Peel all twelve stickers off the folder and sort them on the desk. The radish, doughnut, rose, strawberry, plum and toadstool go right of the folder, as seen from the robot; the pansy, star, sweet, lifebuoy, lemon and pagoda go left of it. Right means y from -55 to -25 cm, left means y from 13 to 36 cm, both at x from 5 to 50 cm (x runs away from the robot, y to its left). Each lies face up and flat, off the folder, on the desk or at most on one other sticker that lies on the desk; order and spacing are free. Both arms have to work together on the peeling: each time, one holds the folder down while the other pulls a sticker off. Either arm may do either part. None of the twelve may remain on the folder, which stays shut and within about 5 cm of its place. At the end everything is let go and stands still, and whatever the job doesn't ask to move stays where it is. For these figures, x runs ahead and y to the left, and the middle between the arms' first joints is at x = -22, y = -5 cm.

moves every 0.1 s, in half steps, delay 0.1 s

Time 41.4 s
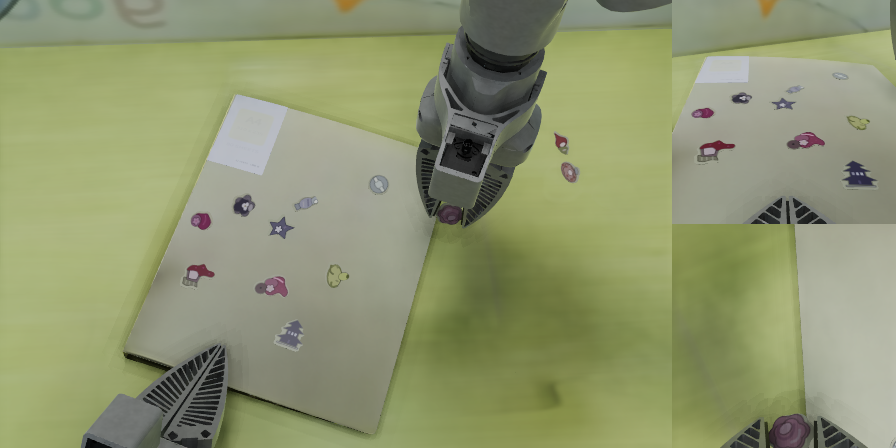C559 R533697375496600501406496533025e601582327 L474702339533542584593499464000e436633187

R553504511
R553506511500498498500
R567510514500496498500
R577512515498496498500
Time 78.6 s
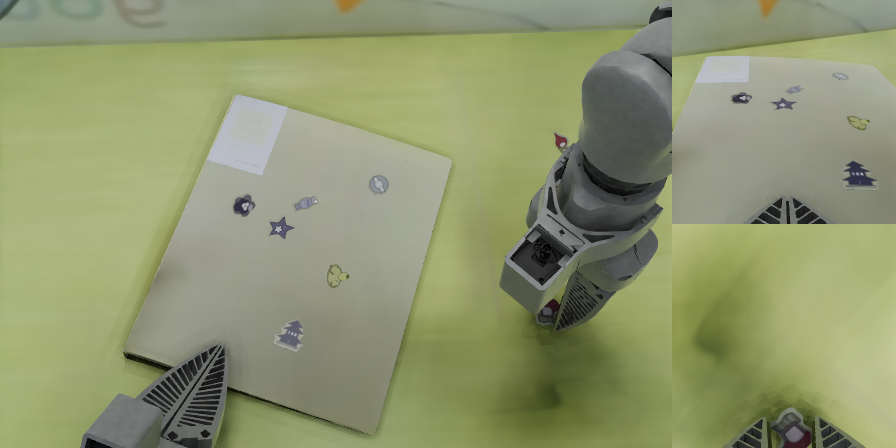C559 R555700349500600500430500572023e623579311 L474702339533542584593499464000e436633187

R559514491
R563514490
R534506496
R522512497498498502500
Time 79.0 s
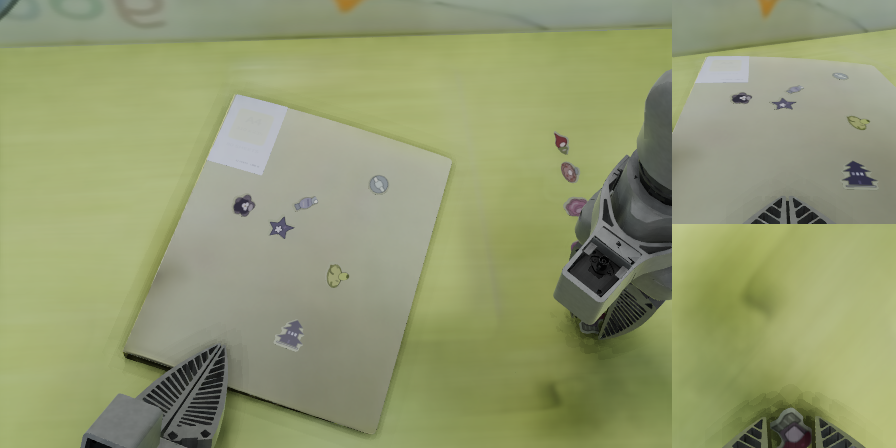C559 R565702348500600500429500571023e629579305 L474702339533542584593499464000e436633187

R526522496
R522520497
R506508496500498500514
R500504496500498500511
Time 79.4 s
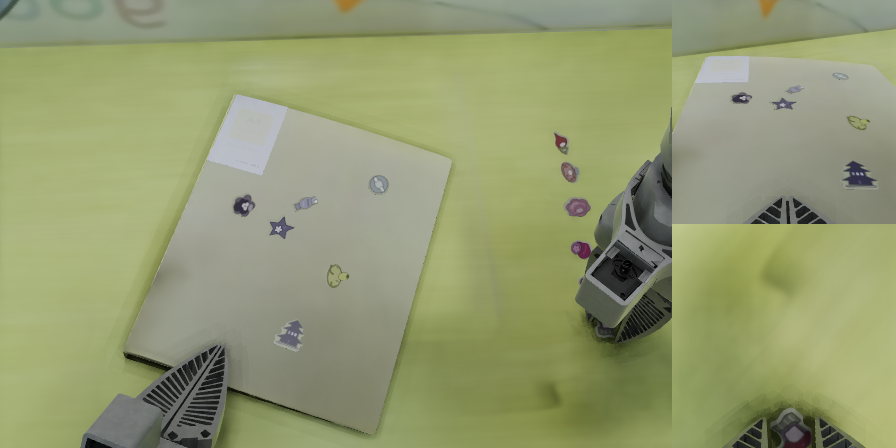C559 R569704348500600499429500570027e631580303 L474702339533542584593499464000e436633187

R500496496500498500506
R502488496
R502472498
R500460498
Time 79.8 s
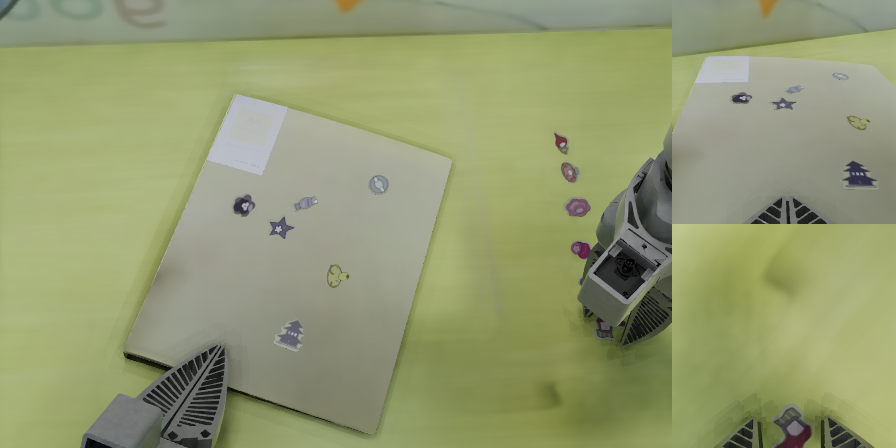C559 R569701348500600499428501570033e631579302 L474702339533542584593499464000e436633187

R498472498
R498490498
hold
R498502496
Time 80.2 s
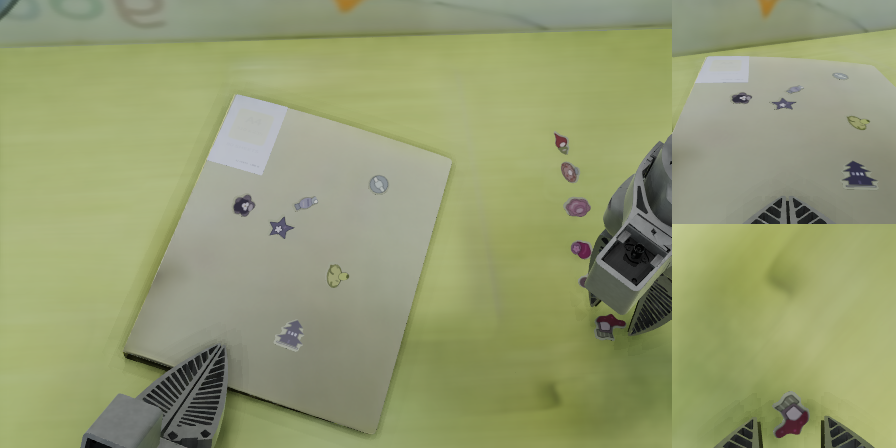C559 R569698348500600500428500570033e632578301 L474702339533542584593499464000e436633187

R498502496
R498502496
R500502496
hold
R479496513500498500495
R460492528500498502495
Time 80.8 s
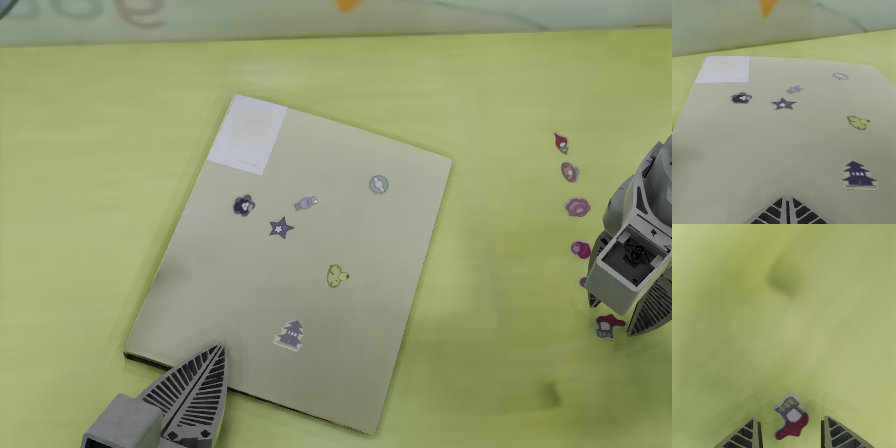C559 R568698348500600499428500569032e631578302 L474702339533542584593499464000e436633187

R448492541502496502500
R443496543502496502500
R441498543502494502500
R464502526
